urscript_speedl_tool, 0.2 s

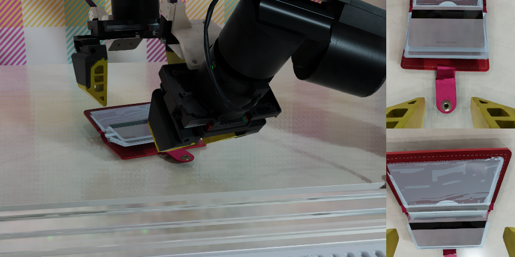R -63 144 613, 4 100 -8, 88 0 47, 92. L -3 166 505, -35 71 61, 87 0 49, 39. Camera 197, 0 30 95, 100 0 0

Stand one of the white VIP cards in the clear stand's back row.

speedl(in_tool([0.000, -0.001, 0.003, 0.00, 0.00, 0.00]), a=5) # right
rq_move(0) # right
speedl(in_tool([-0.001, 0.000, 0.007, 0.00, -0.01, 0.00]), a=5) # left
rq_move(146) # left
